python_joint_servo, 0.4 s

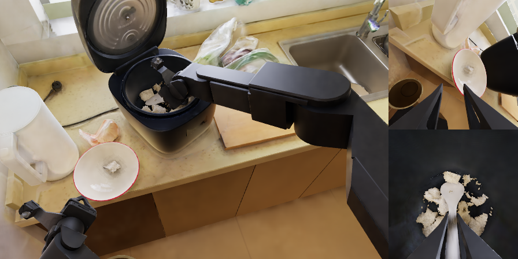R joints -77 7 101 -44 -92 -4 40, 663 -3 125, 44 30 -85, 57 -82 0, 16. L joints 0 -3 9 116 27 32 -60, 408 284 102, 78 0 -62, 42 -74 53, 40. Camera 113 71 773, 54 -15 -83, -27 -96 0
right.servo_j([-1.347, 0.116, 1.767, -0.774, -1.599, -0.073, 0.695])
right.gripper.move(0.016)
left.servo_j([-0.008, -0.059, 0.154, 2.025, 0.468, 0.554, -1.054])
left.gripper.move(0.040)

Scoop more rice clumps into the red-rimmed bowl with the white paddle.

right.servo_j([-1.357, 0.148, 1.746, -0.836, -1.594, -0.098, 0.653])
right.gripper.move(0.000)
